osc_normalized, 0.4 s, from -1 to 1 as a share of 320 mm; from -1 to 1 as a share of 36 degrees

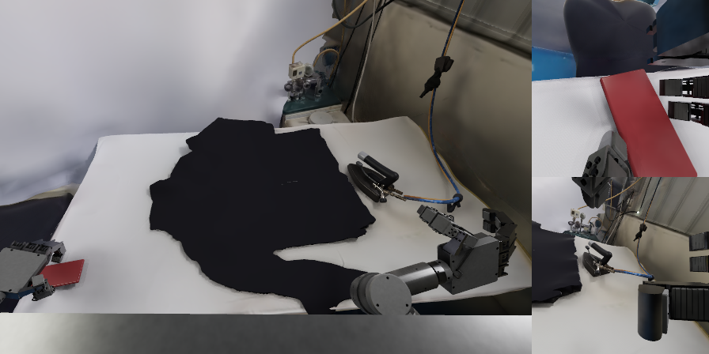R 361 -430 257, 94 -1 -34, 12 94 31, 124, tips -60 -28 152, -103 -170 146, -79 -190 142, -6 -90 64. L 307 628 36, -8 13 -99, 91 42 -2, 65, tips -57 72 136, -72 153 129, -41 158 128, -11 105 32. Base. Camera 58 -1 775, 64 0 -77, 0 -100 0

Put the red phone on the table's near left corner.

[0.000, 0.000, 0.000, 0.000, 0.000, 0.000, -1.00, 0.000, 0.000, 0.000, 0.000, 0.000, 0.000, 0.000, 0.000, 0.000, 0.000, 0.000, 0.000, 0.003, -0.003, -0.034, -0.005, 0.000, -0.006, 0.32, 0.000, 0.000, 0.000, 0.000, 0.000, 0.000, 0.000, 0.000, 0.000, 0.000, 0.000, 0.000, 0.000, 0.000, 0.000]
